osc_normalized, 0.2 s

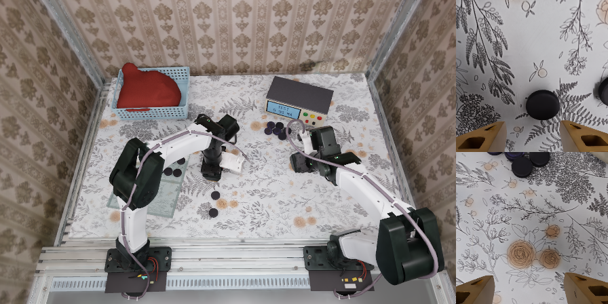R 298 -226 90, 54 14 -83, 26 -96 0, 50. L 282 70 43, -1 1 -100, -99 16 1, 40. Camera -156 -6 944, 49 3 -87, 0 -100 -4

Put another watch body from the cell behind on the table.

[0.000, 0.000, 0.000, 0.000, 0.000, 0.000, -0.08, 0.064, 0.209, 0.020, 0.001, 0.000, -0.007, 0.13]
